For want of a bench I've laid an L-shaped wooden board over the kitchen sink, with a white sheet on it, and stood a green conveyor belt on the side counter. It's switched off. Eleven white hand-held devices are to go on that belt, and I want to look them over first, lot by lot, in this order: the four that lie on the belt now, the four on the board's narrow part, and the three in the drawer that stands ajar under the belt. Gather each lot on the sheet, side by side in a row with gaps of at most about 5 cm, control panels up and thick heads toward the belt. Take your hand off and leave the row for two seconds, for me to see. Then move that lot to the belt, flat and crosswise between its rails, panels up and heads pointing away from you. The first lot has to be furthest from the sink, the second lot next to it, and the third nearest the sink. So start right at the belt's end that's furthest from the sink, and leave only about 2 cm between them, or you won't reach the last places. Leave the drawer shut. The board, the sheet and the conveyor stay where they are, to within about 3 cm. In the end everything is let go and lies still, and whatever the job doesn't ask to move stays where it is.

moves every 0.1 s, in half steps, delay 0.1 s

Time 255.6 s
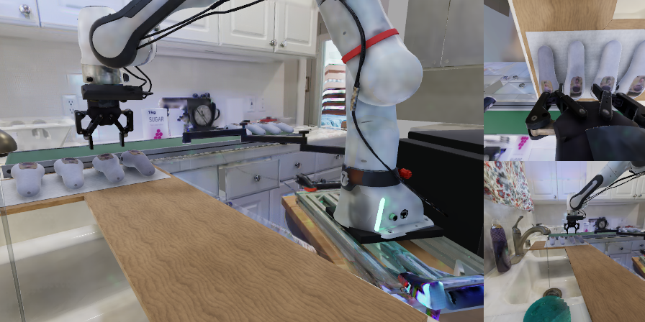C513 R404536447491599513418500443076e520428420

R505506498
R506504501
R506502501
R506498501
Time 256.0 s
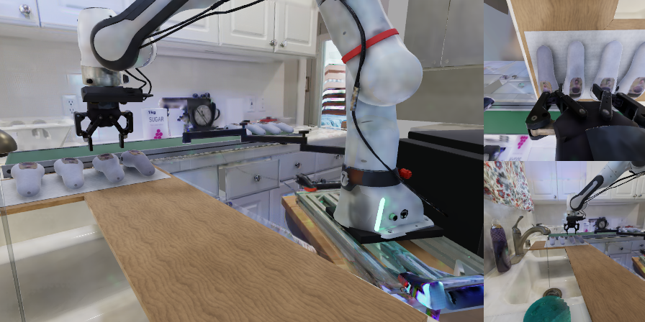C513 R404538447491599514418500442076e520428420

R504496500
R504494500
R504494500
R504494500
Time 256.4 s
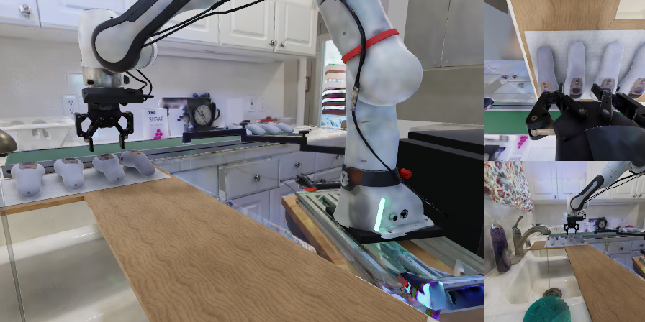C513 R405538447490599514419500442076e520428420

R503496499
hold
hold
hold
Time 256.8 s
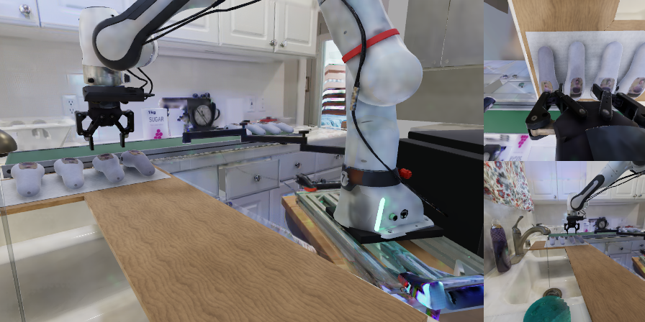C513 R405537447490598514419500442076e521427420

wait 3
R496520503
R495540504
R494558506
R489572508
R485578510
R484576512
